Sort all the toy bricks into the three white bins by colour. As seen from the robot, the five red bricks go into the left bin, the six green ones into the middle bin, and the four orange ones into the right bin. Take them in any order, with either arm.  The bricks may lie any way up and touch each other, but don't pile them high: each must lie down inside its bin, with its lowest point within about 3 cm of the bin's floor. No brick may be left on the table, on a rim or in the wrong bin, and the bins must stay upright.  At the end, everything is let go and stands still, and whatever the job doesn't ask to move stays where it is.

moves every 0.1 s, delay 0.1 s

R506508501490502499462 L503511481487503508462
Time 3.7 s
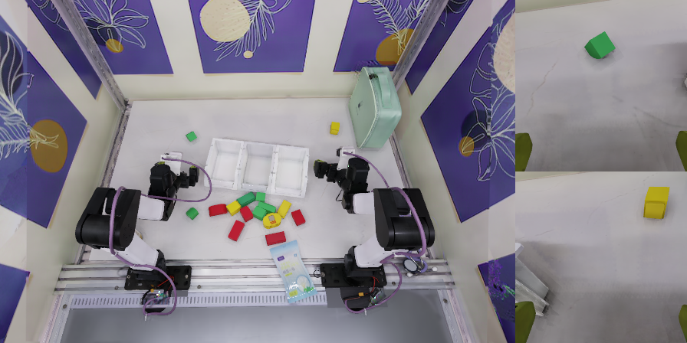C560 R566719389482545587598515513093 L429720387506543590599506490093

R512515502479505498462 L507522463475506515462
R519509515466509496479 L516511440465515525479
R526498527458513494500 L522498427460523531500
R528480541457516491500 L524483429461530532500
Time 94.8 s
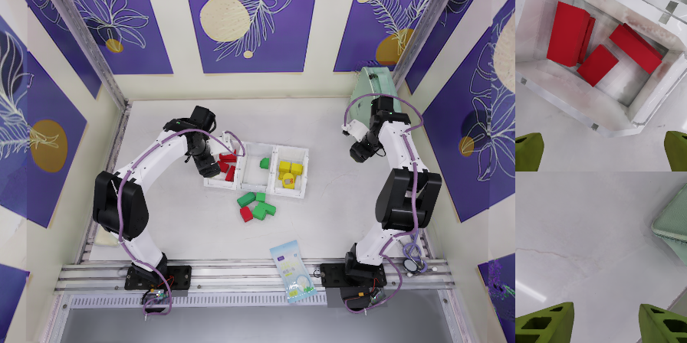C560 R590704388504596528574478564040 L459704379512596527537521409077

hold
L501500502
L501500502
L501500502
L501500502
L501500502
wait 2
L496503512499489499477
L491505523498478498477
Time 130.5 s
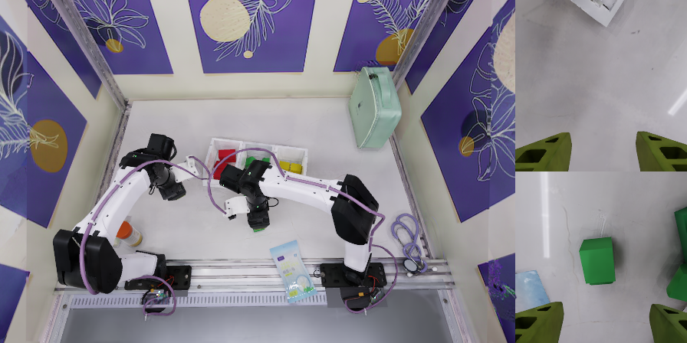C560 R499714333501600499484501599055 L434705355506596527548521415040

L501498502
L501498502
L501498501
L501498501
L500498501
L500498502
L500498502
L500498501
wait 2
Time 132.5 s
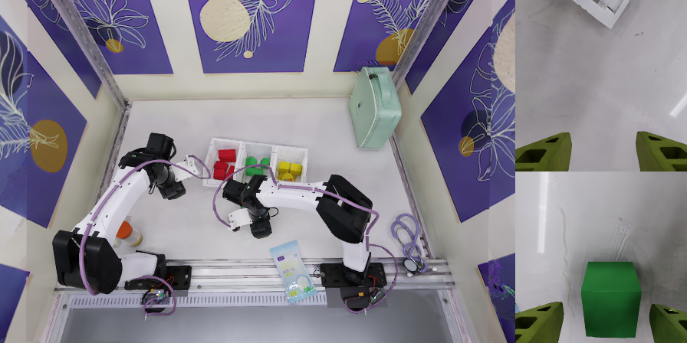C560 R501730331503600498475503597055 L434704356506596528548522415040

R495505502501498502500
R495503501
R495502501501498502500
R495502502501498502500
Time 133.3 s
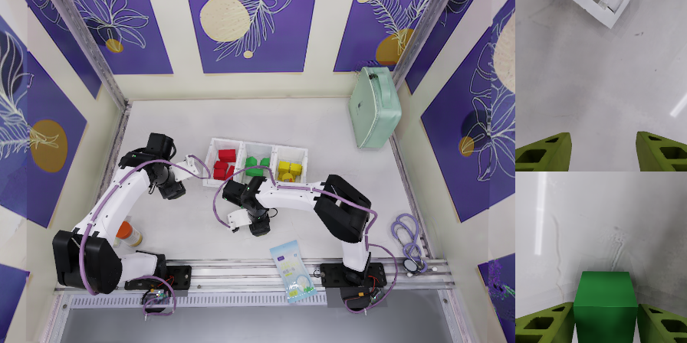C560 R499731332502600499473501596035 L434704356506596528548522415040

R501502499500499500488
R506481500499500499488
R512459500498501498488
R512436511496505502490
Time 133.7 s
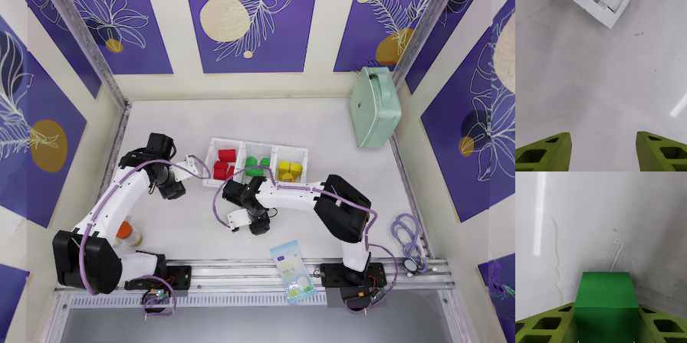C560 R499731332501600499473501596031 L434704356506596528548522415040

R510417521495509507490
R509413533493514511490
R511418536491516511490
R509428540489516513490
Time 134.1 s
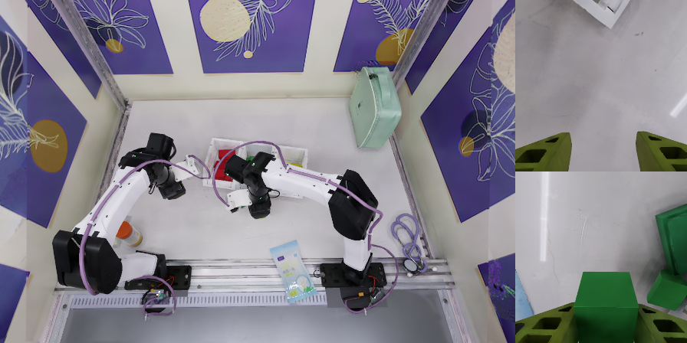C560 R499712342495600497482502598031 L434704356506596528548522415040

R505436543488515515490
R500463556488515515490
R497485566489515515490
R493516558491513513490
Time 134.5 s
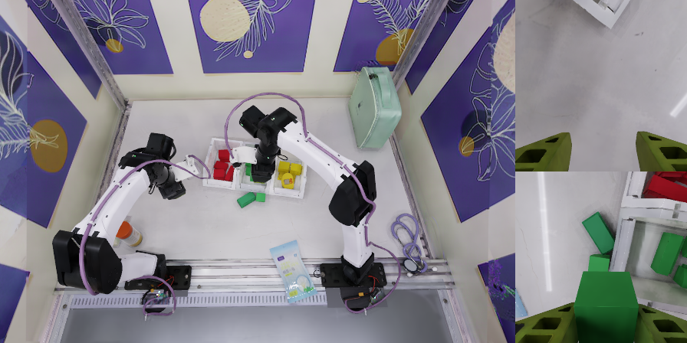C560 R499694363476597496500504600031 L434704356506596528548522415040

R488535548493511512490
R489534523494507508490
R488528509495504506490
R492514501497503504490
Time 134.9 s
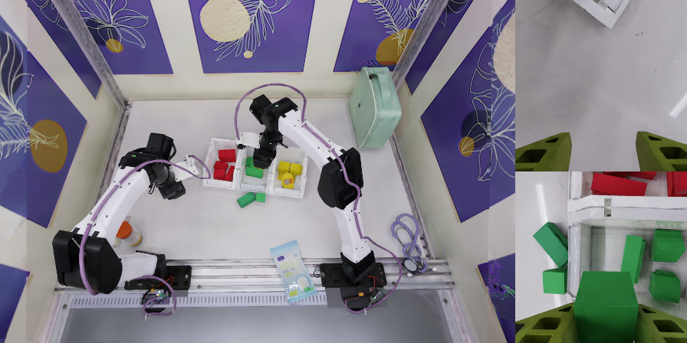C560 R499705377469595491510512599031 L434704356506596528548522415040

R494503501498503504490
R494498502499503504490
R495496501498503504490
R496497500498503503490
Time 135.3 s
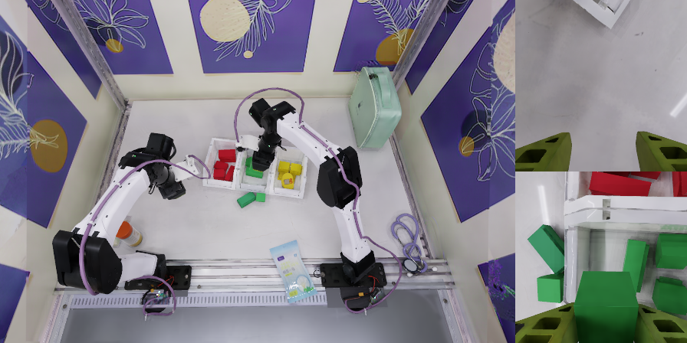C560 R498708377468594491510513599031 L434704356506596528548522415040

R497497500498503503490
R497497501499503502490
R498498501499502502490
R499498500
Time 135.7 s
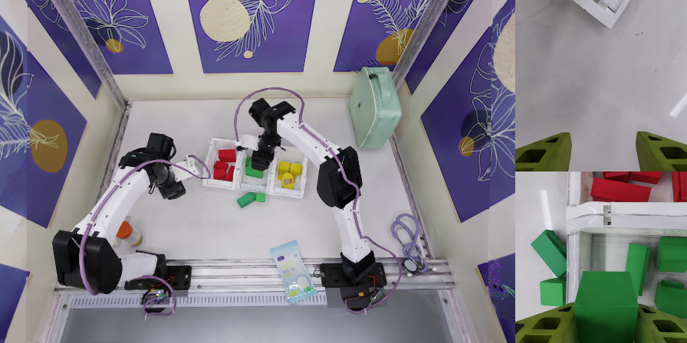C560 R497708377467594490511514598031 L434704356506596528548522415040

hold
hold
hold
hold
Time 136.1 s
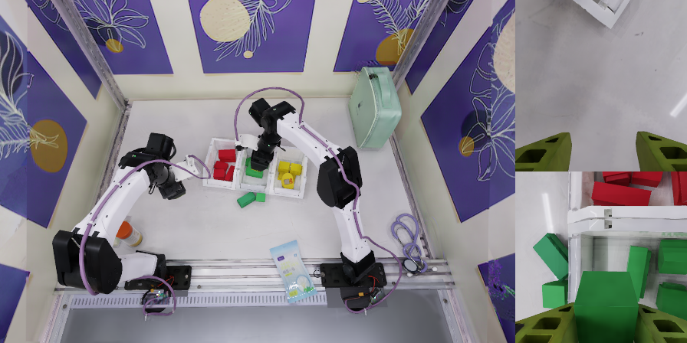C560 R497707377465593489512515598031 L434704356506596528548522415040

R491502505509502500490 L517500501503498494500
R481504510517503501490 L534499501507496487500
R481516507519503500490 L561498495513495475500
R480516505520501501490 L583498489518494464500
R485511505516501502490 L594496484521496456500
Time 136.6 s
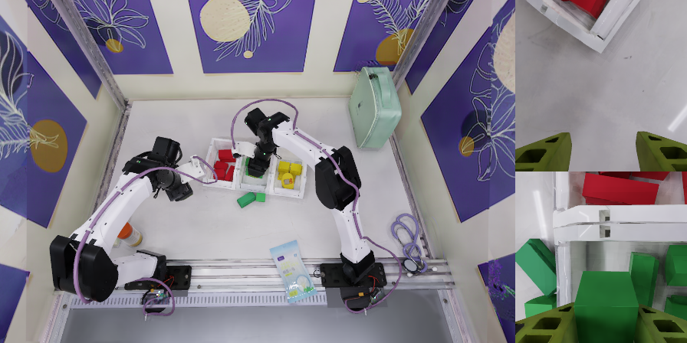C560 R495716376468594493514512598031 L440703355512594532551522417040

R491508508512501502490 L598491486523496452500
R498501512509502502490 L588499497520498456500
R503498511507502501490 L578505506517500462500
R503494510506502500490 L548516516510498475500
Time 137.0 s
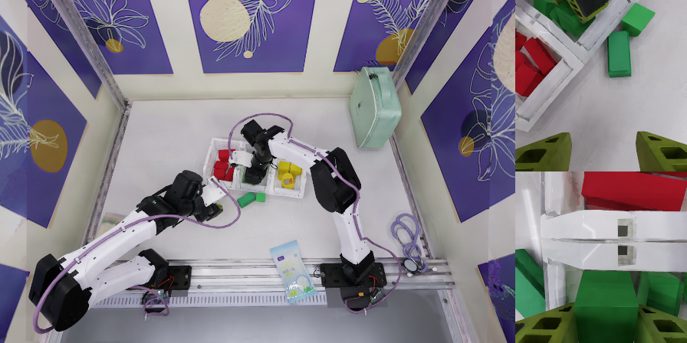C560 R492725374468595498513507599031 L469709343547576545554516417040

R503491508506502500490 L526523517504497486500
R502491506505501499490 L515511515504497491500
R503491506505501499490 L512501510504499492500
R504490506505501499490 L509495507504499492500
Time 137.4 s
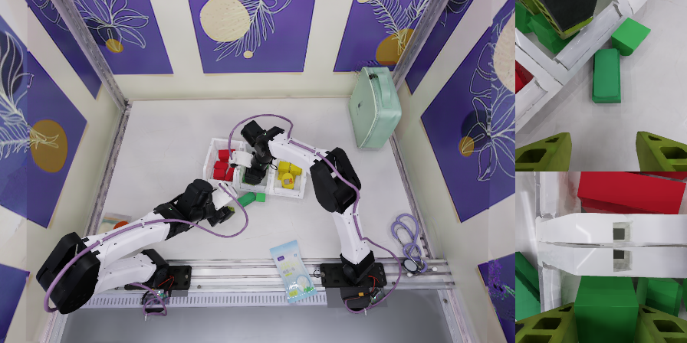C560 R492726375467594499513506599031 L476717346553570547557512419040

R504490506505501499490 L507497504503499494500
R503491505505501499514 L506500502502499495500
R501491504504501500510 L505501502501499495500
R507468500503500501507 L504500502501500496500
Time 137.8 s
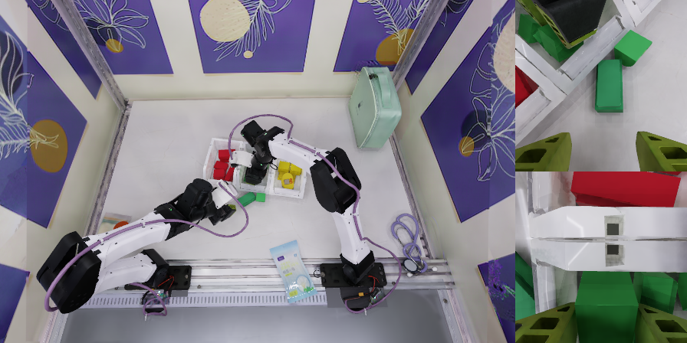C560 R492725376469595501514504599037 L477716347555568549558512419040

R513447496 L505499502501500497500
R524435497502502499500 L504497502
R534431503502504498500 L502498501
R558454508502512494500
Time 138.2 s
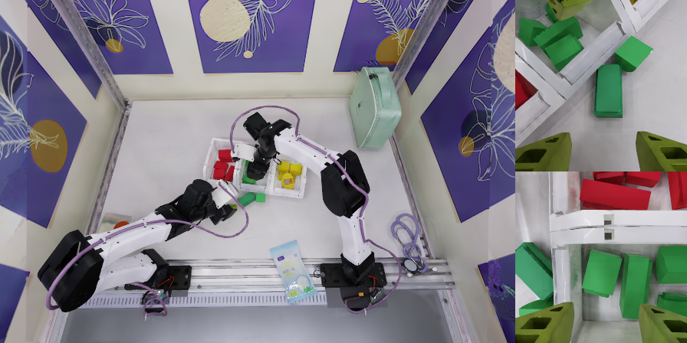C560 R495711376467594506516499599041 L478716348557565550559511420040

R578480510500519489500
R588502512500524487500 L500501499
R587514516501527487500 L500501499
R584515516502527488500
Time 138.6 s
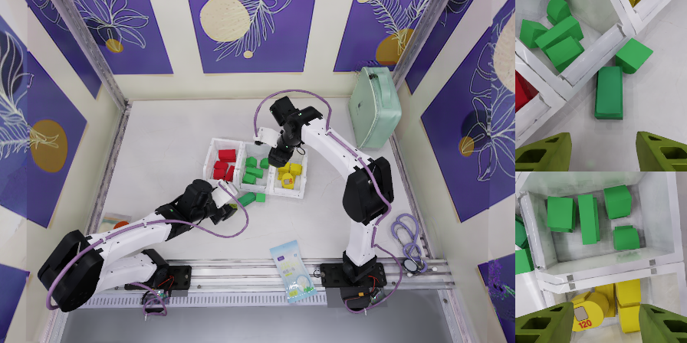C560 R518701381475595517535493593041 L478716348557565550559511420040

R580509519505526490500
R576501519507523493500
R574496519508520495500
R556496514506514497500
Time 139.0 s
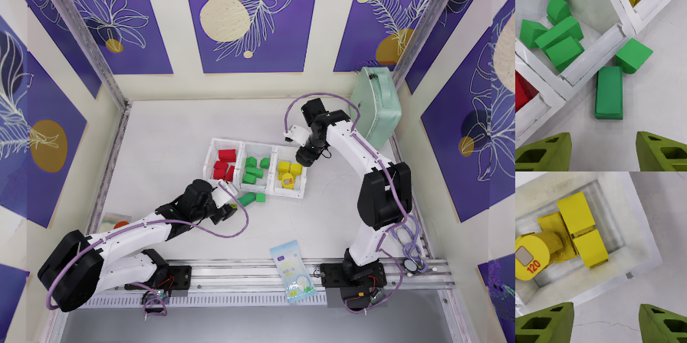C560 R544704385490597523558487580041 L478716348557565550559511420040

R539498510503509498500
R517501505501503499500
R505503502
R500503502
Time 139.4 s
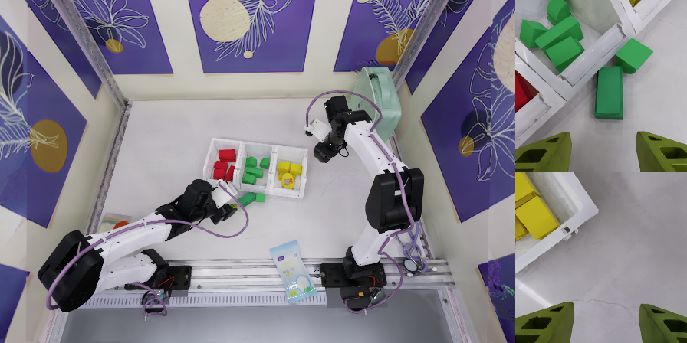C560 R557703388495596528568483571041 L478716348557565550559511420040

R499502502
R499502502
R499502502
R499502502
R499502501
R500502501
R500502501
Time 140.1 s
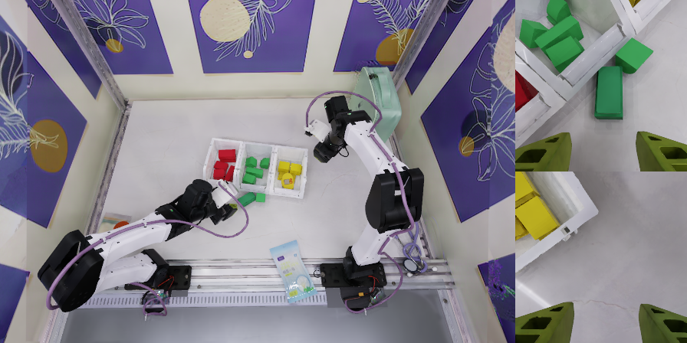C560 R557703388494596528567483572041 L478716348557565550559511420040

R500502500
R499502500
R500502500
R500502500 L507502504503500498500
R500502500 L515504509505500496500
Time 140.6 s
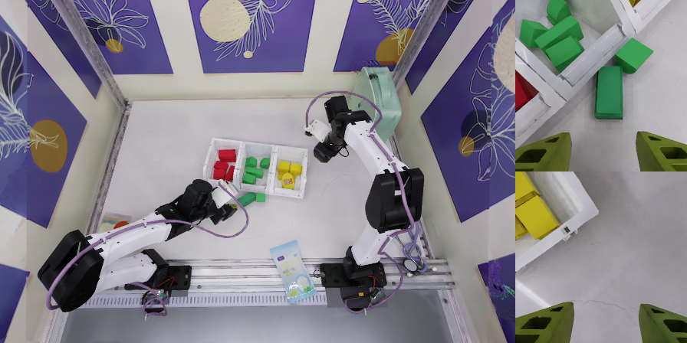C560 R557703388494596528567482572041 L478716348557565550559511420040

R499502500 L519512511505500496500
R500502500 L520516513505500496500
L513513513504498497500
L506508512503497498500
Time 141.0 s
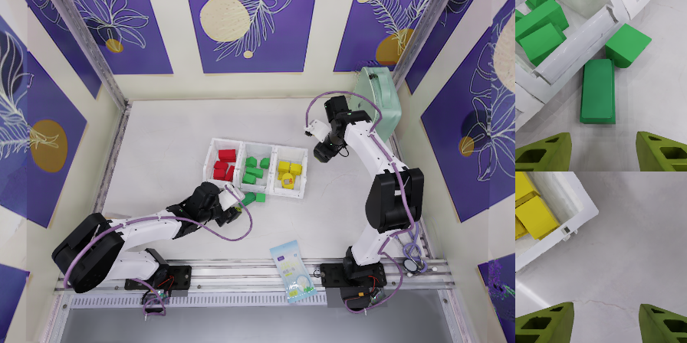C560 R557703388494596528567482572041 L481724348557568547557510418040

L504498510504497497500
L504494508504498497500
L503493507504498497500
L502494507504498498500
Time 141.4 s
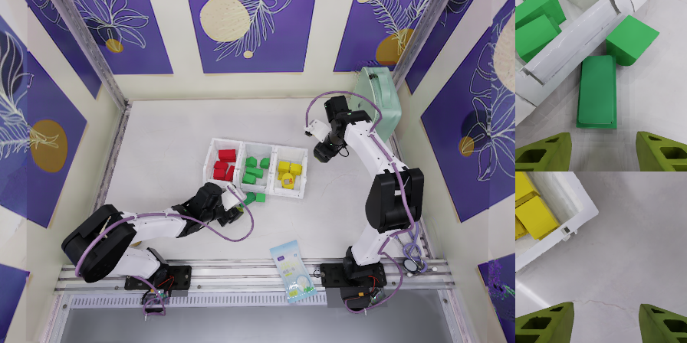C560 R557703388494596528567482572041 L482727349556568547557509418040

L502494506504498498500
L502494506504498498500
L507497510505498496500
L511501513506499495500
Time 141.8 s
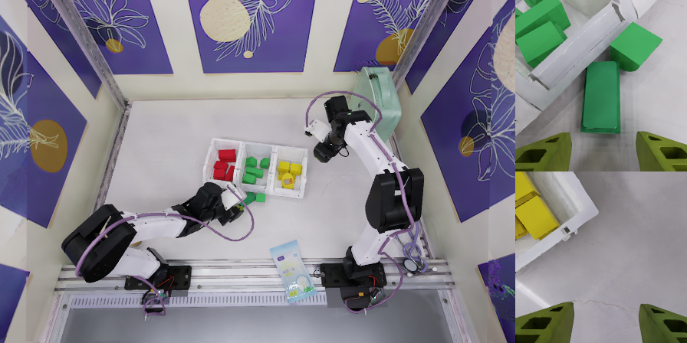C560 R557703388494596528567482572041 L483726350556566549558510419040

L512511513504500497500
L512515511502500498500
L510513508501500499500
L508508506
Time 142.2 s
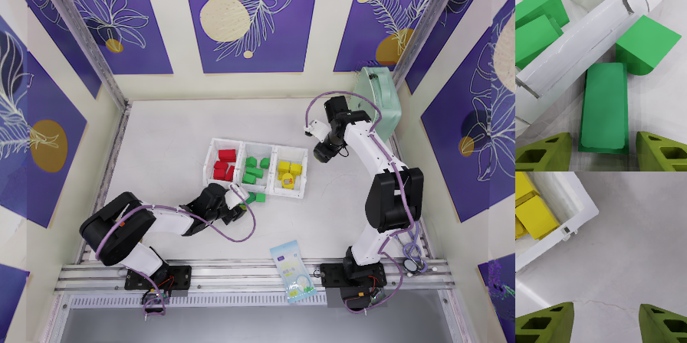C560 R557703388495596528567483572041 L485732353556566550559511420040

L507501505502500499478
L504503502500500501478
L502503500499500502486
L502503500499501502486
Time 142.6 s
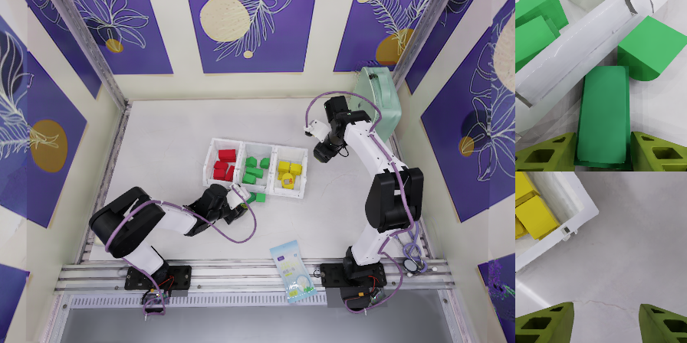C560 R557703388495596528567483572041 L486733354557564551559511420032

L492500489494502506486
L482497478489503511490
L473476468486508517490
L468457464484513521490
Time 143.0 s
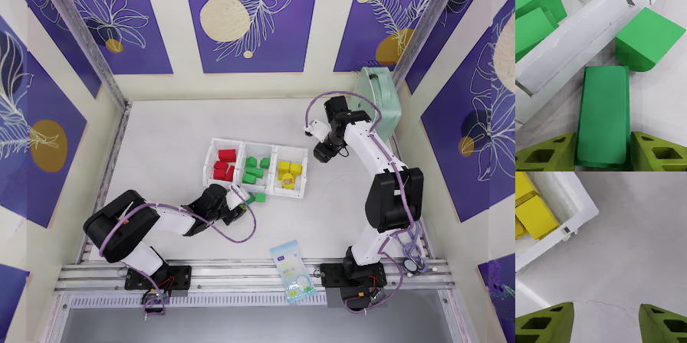C560 R557703388495596528567483572041 L484732352554568549559510420032

L474432468485522523490
L476423469483529525490
L480430476478534529490
L483434482474538530490
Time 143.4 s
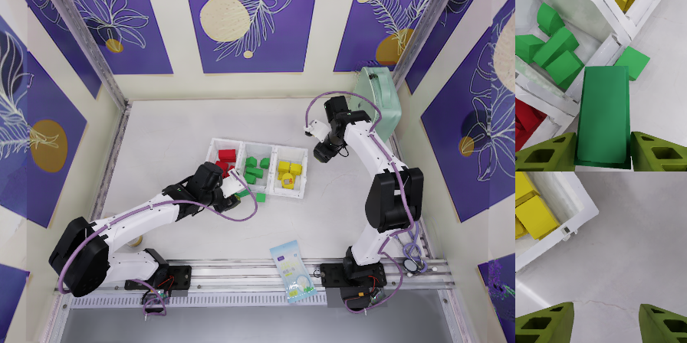C560 R557703388495596528567483572041 L481707352550577539545516412032

L493445501475538526490
L499456514477537522490
L504491523480534516490
L508521526482532513490
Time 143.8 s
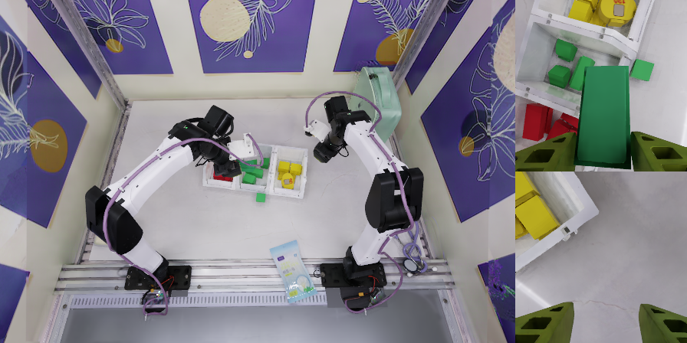C560 R557703388495596528567483572041 L486686367540590519515514402032

L514548516484528509490
L521557510487523506490
L515544494488516502490
L511525489491509500490
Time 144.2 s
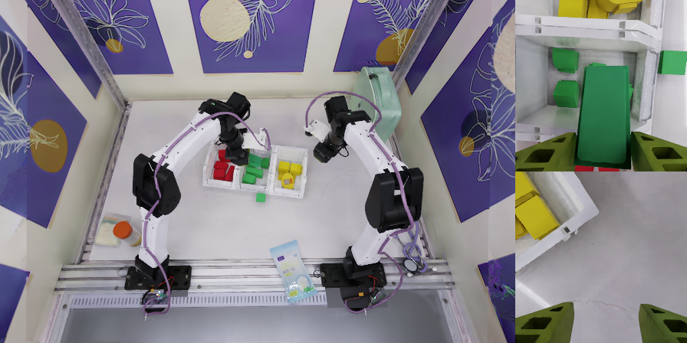C560 R557703388495596528567483572041 L491702379531595501492504400032

L508505487494506497490
L507498487495505496490
L506498486495504497490
L504499486494504498490
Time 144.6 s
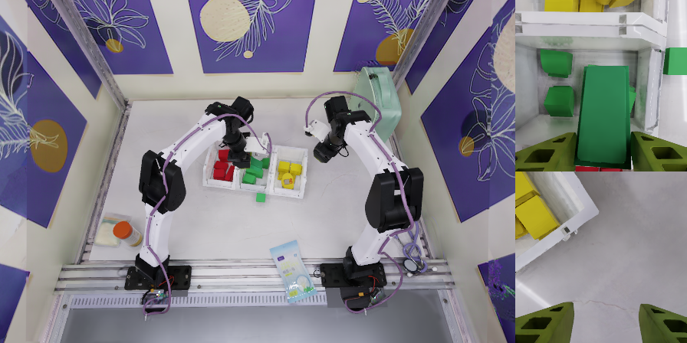C560 R557703388495596528567483572041 L492706379531595499489502401032

L503499485494504498490
L503499485494504498490
L502499486494503498490
L501500488495502499490
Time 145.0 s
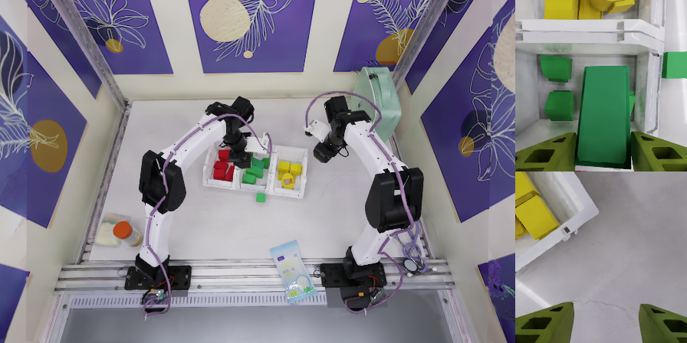C560 R557703388495596528567483572041 L493705379533594498488502401032

L499500490496501500490
L497501492496501501490
L497501494497500502490
L497501497
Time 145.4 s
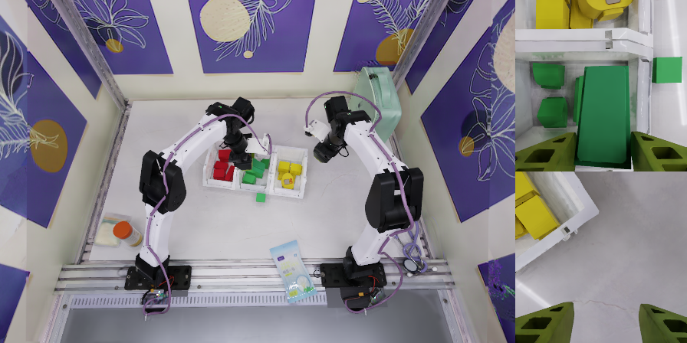C560 R557703388495596528567483572041 L494705377534594494486499401032

L498500499
hold
L500500502
L500500503
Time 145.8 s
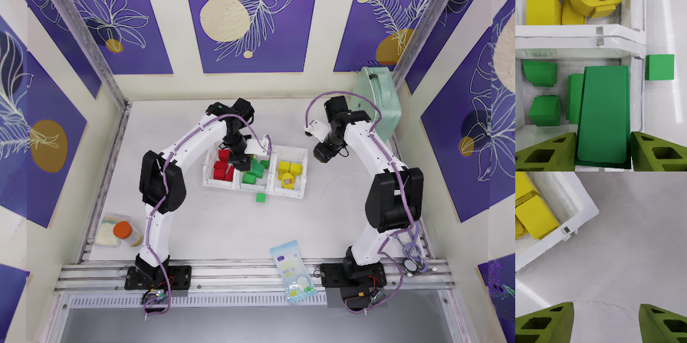C560 R557703388495596528567483572041 L493705376533594492486497401032

L500500503
L500500503
L500500503
L500500503
L500500503
L500500503
L495504499495501500490
L490508496488501501490
L495524500489501500490
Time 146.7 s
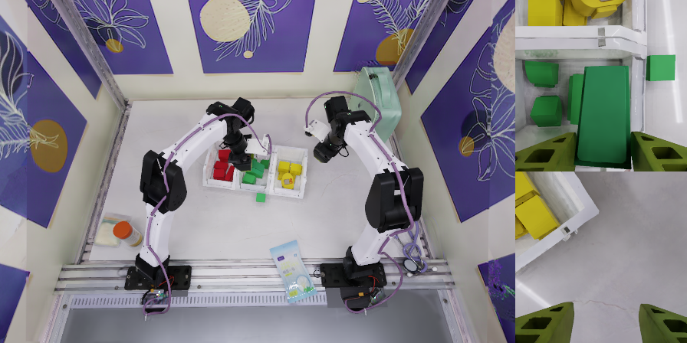C560 R557703388495596528567483572041 L494706376532594492485496401032

L501538504491501499490
L504542503494501499490
L507543501496502498490
L506534498497502498490
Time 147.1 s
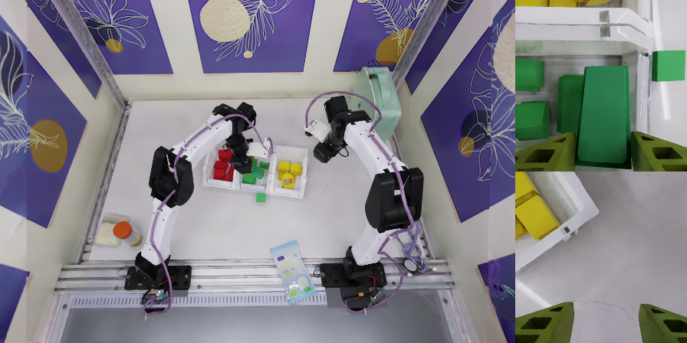C560 R557703388495596528567483572041 L494715376530594483485487402032

L506525496497502498490
L505514498499501497514
L505510498499501497509
L499485494499501497506
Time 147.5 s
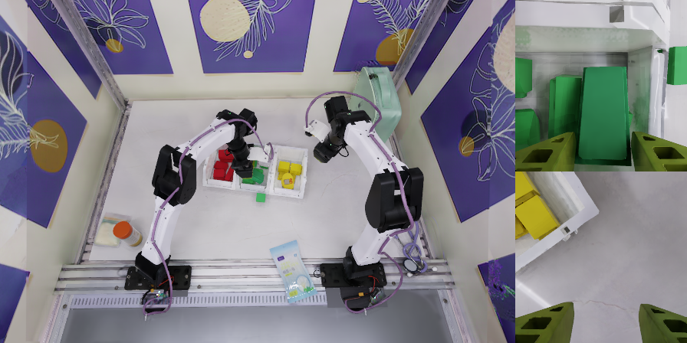C560 R557703388495596528567483572041 L494721376529594482485485402038

L494461491500501497500
L494448488501497498500
L496439487502493498500
L500447483504475502514
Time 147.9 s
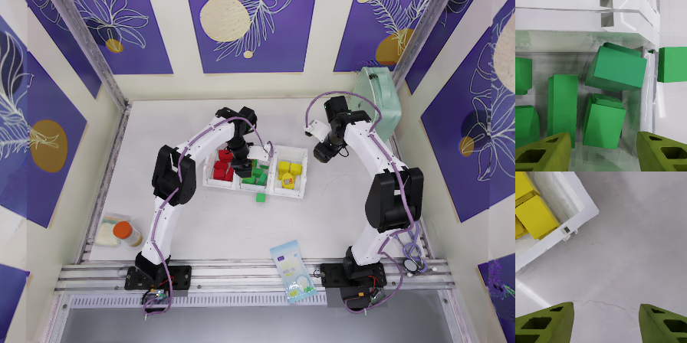C560 R557703388495596528567483572041 L493717376528594481486484402041

L504458480506458506514
L505470473506448508508
L506478475507443508500
L504482483509440505500
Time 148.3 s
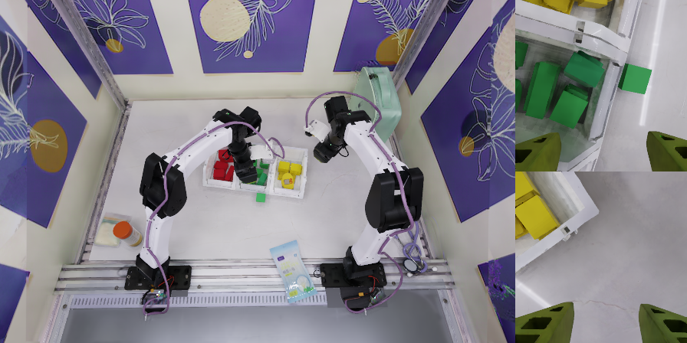C560 R557703388495596528567483572041 L495707366525596490519486403054

L503483489511438503500
L503483490513438500500
L505482491514438497500
L508486492516439494500
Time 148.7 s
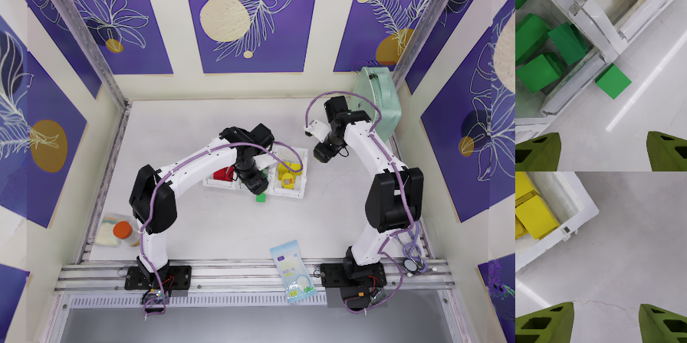C560 R557703388495596528567483572041 L497706356515599506566494425054

L510491494518440491500
L509509503517447492500
L507525511516453494500
L502523517513466496500
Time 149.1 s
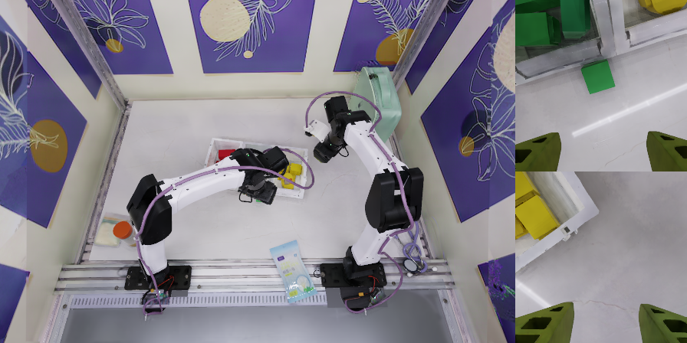C560 R557703388495596528567483572041 L501708348508597521593500464054

L500521516510478498500
L498515513508487499500
L498508510507492500500
L499504509507495500500
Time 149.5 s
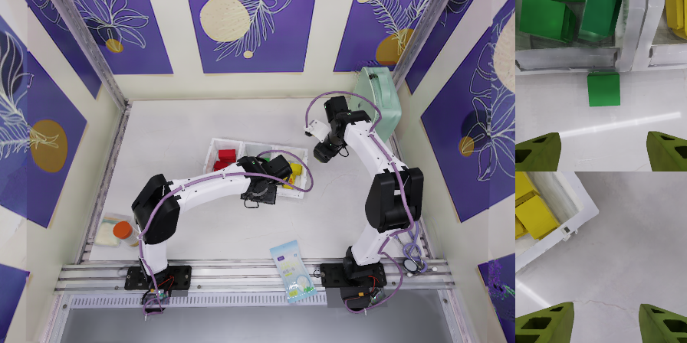C560 R557703388495596528567483572041 L501714350504596527599501484054

L499503508506497500500
L499503508506497500500
L499503508506498500500
L498502507505498500500
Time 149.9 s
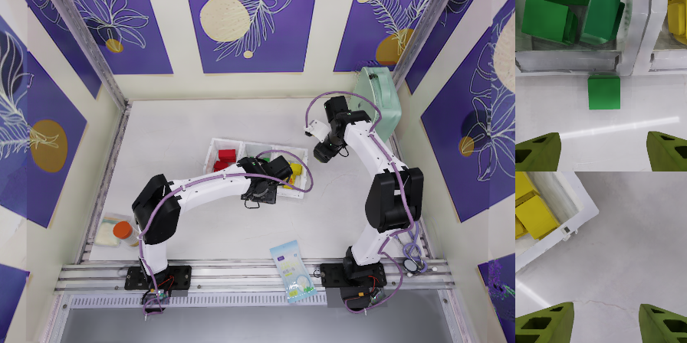C560 R557703388495596528567483572041 L501714351503596529599501486054

L499501504503499500500
L500499503
L500498501
hold
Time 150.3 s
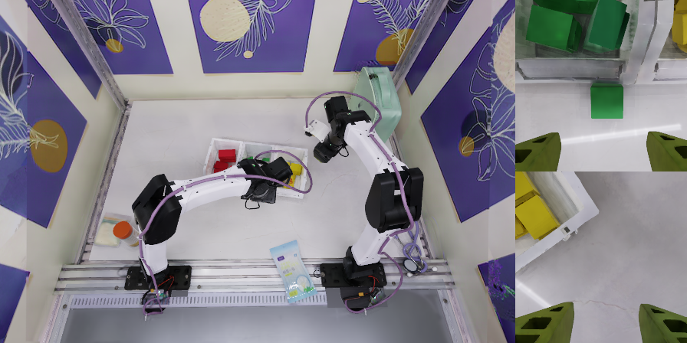C560 R557703388495596528567483572041 L501715352503595532599501488054

hold
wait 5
L503507503501500498500
L507515507502500497500
L507524509
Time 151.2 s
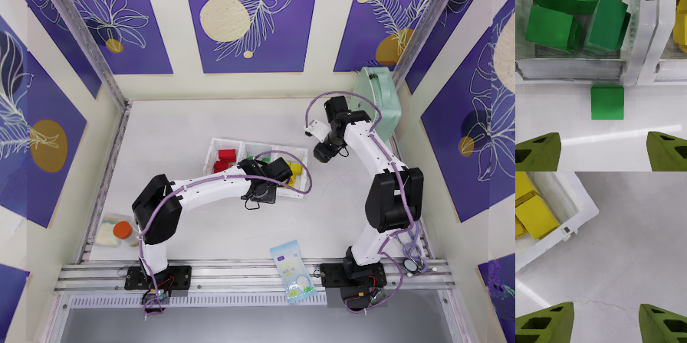C560 R557703388495596528567483572041 L501716353503595533599501488054

L506529512501499498500
L504528508500500500500
L503526502498501502500
L501517502
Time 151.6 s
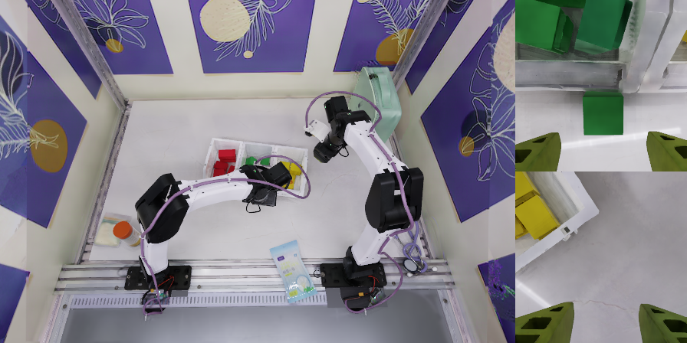C560 R557703388495596528567483572041 L502723353504594533599500488054

L502510503
L502508503
L501509502
L501509502
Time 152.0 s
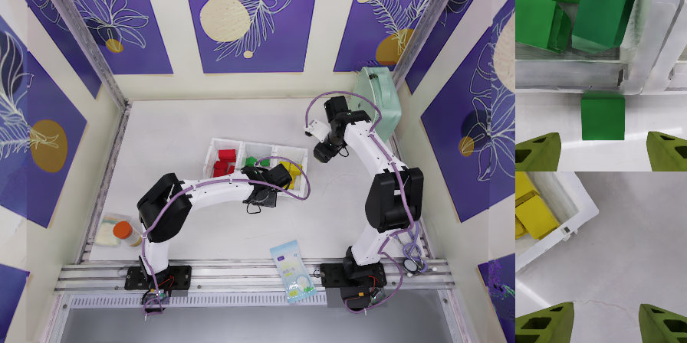C560 R557703388495596528567483572041 L502724353504594533599501488054

L501509502
L502515504500501500500
L505519507
L502519506
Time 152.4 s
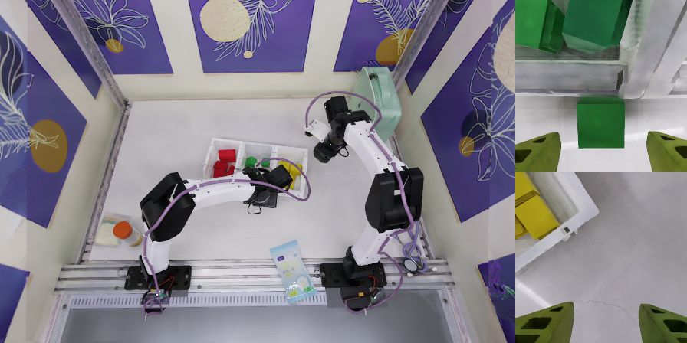C560 R557703388495596528567483572041 L503727354503594533599501487054

L499517505499500500500
L498510504499500500464
L500505504500500499464
L501502503500500499480
